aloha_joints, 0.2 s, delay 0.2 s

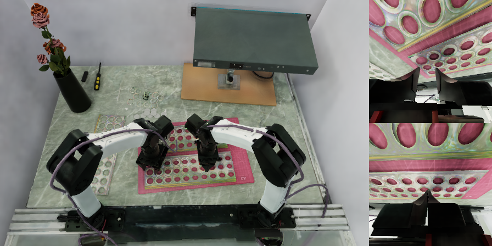R joints 43 103 63 -50 0 38, 190 -102 20, 0 0 -100, 7 -100 0, 0. L joints -42 98 60 -50 0 -22, 186 116 26, 3 -3 -100, -36 -93 2, 44. Camera -170 6 949, 52 -2 -85, -2 -100 1
[-0.740, 1.717, 1.047, -0.866, 0.002, -0.380, 0.51, 0.743, 1.794, 1.097, -0.875, -0.002, 0.664, 0.00]

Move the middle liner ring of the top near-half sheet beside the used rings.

[-0.744, 1.750, 1.031, -0.875, -0.004, -0.383, 0.52, 0.743, 1.792, 1.077, -0.873, -0.001, 0.664, 0.00]
